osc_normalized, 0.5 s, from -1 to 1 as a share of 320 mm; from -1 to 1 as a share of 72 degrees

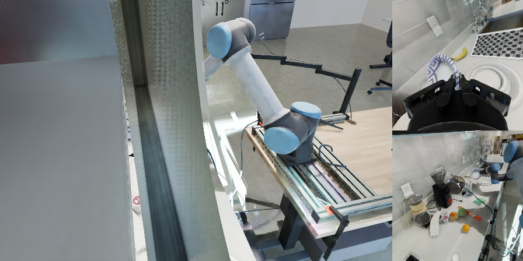R 616 -595 163, 67 -56 -48, -74 -58 -35, 8. Camera 631 762 774, -19 -79 -58, -97 24 0

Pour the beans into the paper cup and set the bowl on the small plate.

[-0.215, -0.222, -0.206, 0.436, -0.075, -0.254, 0.82]
